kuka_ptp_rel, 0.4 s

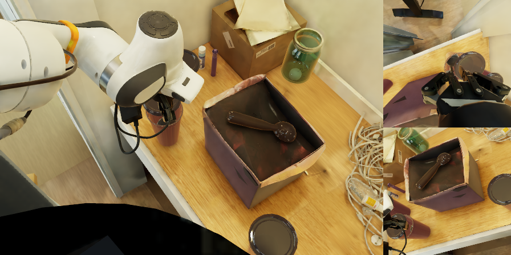R joints 8 16 22 -124 -1 141 30, 495 300 169, 0 10 -99, 0 99 10, 25. Camera 428 -200 958, 13 48 -87, 96 -27 0

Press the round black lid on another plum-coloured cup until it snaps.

PTP_REL {A1 -0.23, A2 0.12, A3 0.21, A4 0.02, A5 -0.15, A6 0.06, A7 0.06}
GRIP(24.9)
